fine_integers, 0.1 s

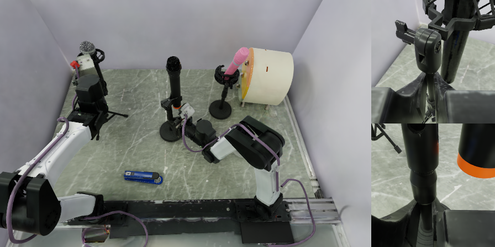R 355 45 93, 66 75 -4, 75 -66 0, 16. L 408 332 265, 88 45 -16, 45 -89 -5, 10. Camera -124 6 855, 52 -3 -85, -2 -100 2
35462,4465,9296,-17580,-7996,-16903,1634,40827,33190,26514,-21148,-4482,-17859,994

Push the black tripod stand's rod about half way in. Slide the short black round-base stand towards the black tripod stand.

33632,7301,12588,-14559,-10028,-15406,0,39256,32785,27567,-22385,-1788,-20026,0
